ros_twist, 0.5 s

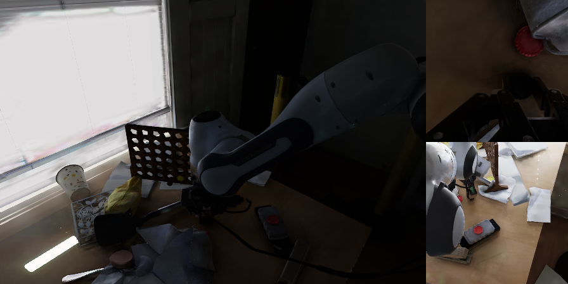R 701 175 18, 0 0 -100, 73 69 0, 31. Camera 285 591 653, 58 -62 -53, -72 -69 1

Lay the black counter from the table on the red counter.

twist: {linear: {x: -0.095, y: -0.024, z: 0.142}, angular: {x: 0.00, y: -0.01, z: 0.00}}
gripper: {position: 0.000}
